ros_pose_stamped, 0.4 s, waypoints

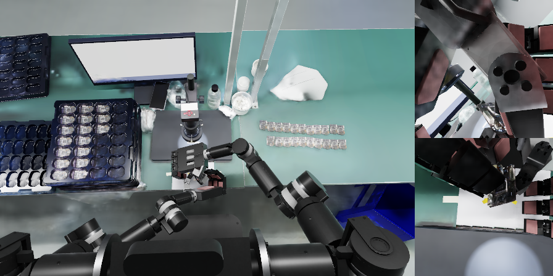R 384 -17 70, -79 30 -54, 61 45 -65, 74, tips -30 89 165, -12 167 191, -17 191 168, -15 210 139. L 429 -60 68, 64 20 -74, -37 93 -7, 0, tips -14 -101 156, -23 -89 112, -29 -107 89, -29 -126 65. Camera 60 -48 1466, 34 -2 -94, -4 -100 1
right_pose: {position: {x: 0.3843, y: -0.0174, z: 0.0698}, orientation: {x: -0.508, y: -0.716, z: 0.122, w: 0.463}}
right_gripper: {position: 0.0744}
right_thumb: {thumb_x: -0.0298, thumb_y: 0.0886, thumb_z: 0.1648}
right_index: {index_x: -0.0115, index_y: 0.1668, index_z: 0.1912}
right_middle: {middle_x: -0.0168, middle_y: 0.1911, middle_z: 0.1678}
right_ring: {ring_x: -0.0148, ring_y: 0.2103, ring_z: 0.1392}
left_pose: {position: {x: 0.4290, y: -0.0596, z: 0.0680}, orientation: {x: -0.188, y: 0.913, z: 0.037, w: 0.361}}
left_gripper: {position: 0.0000}
left_thumb: {thumb_x: -0.0142, thumb_y: -0.1007, thumb_z: 0.1557}
left_index: {index_x: -0.0226, index_y: -0.0890, index_z: 0.1124}
left_middle: {middle_x: -0.0295, middle_y: -0.1068, middle_z: 0.0885}
left_ring: {ring_x: -0.0286, ring_y: -0.1257, ring_z: 0.0645}

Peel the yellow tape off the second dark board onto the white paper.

right_pose: {position: {x: 0.3848, y: -0.0209, z: 0.0716}, orientation: {x: -0.511, y: -0.713, z: 0.121, w: 0.464}}
right_thumb: {thumb_x: -0.0299, thumb_y: 0.0886, thumb_z: 0.1646}
right_index: {index_x: -0.0120, index_y: 0.1664, index_z: 0.1908}
right_middle: {middle_x: -0.0171, middle_y: 0.1909, middle_z: 0.1675}
right_ring: {ring_x: -0.0153, ring_y: 0.2097, ring_z: 0.1388}
left_pose: {position: {x: 0.4289, y: -0.0586, z: 0.0688}, orientation: {x: -0.188, y: 0.913, z: 0.038, w: 0.361}}
left_thumb: {thumb_x: -0.0147, thumb_y: -0.1005, thumb_z: 0.1561}
left_index: {index_x: -0.0223, index_y: -0.0889, index_z: 0.1122}
left_middle: {middle_x: -0.0288, middle_y: -0.1063, middle_z: 0.0880}
left_ring: {ring_x: -0.0276, ring_y: -0.1252, ring_z: 0.0640}
